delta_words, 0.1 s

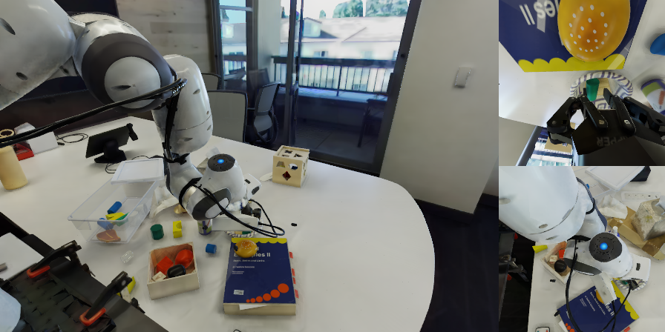R -27 594 736, 15 91 39, -98 10 14, 45. Camera 638, -1 44 90, 100 2 0

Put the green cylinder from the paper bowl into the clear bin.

R right 3 down 15 away 5 cw 1 open 1
